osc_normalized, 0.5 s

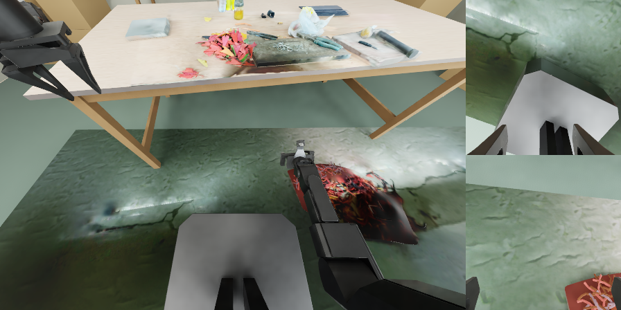R 562 -283 -289, 83 -10 -54, -1 -99 17, 99. L 466 330 118, 0 0 -100, 47 -88 0, 47. Base. Camera 219 23 280, 50 0 -86, 0 -100 0

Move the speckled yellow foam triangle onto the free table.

[0.000, 0.000, 0.000, 0.000, 0.000, 0.000, -1.00, 0.000, 0.000, 0.000, 0.000, 0.000, 0.000, 0.06, 0.145, -0.052, -0.013]
